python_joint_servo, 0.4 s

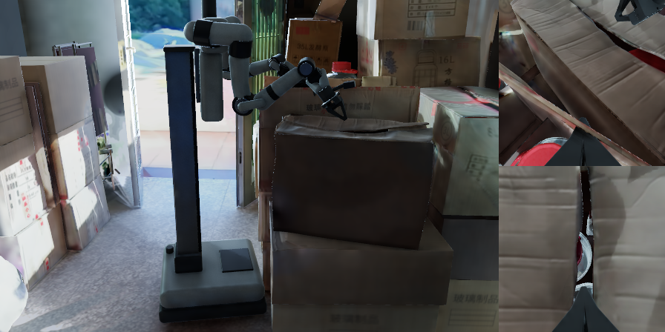R joints 8 -8 15 -137 -2 89 9, 515 -304 972, 58 -27 -77, -41 -91 1, 0. L joints -4 40 -29 -139 21 43 -22, 467 -40 1016, 41 -79 -46, -89 -46 0, 0. Torso joints 709. Base. Camera -63 -1870 1370, 13 93 -34, 99 -14 0
right.servo_j([0.133, -0.139, 0.257, -2.383, -0.040, 1.556, 0.155])
right.gripper.move(0.000)
left.servo_j([-0.065, 0.700, -0.501, -2.419, 0.362, 0.750, -0.387])
left.gripper.move(0.000)
torso.move(0.709)
base.move(0.000, 0.000, 0.000)

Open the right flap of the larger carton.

left.servo_j([-0.082, 0.679, -0.575, -2.407, 0.380, 0.720, -0.300])
base.move(0.000, 0.000, 0.001)
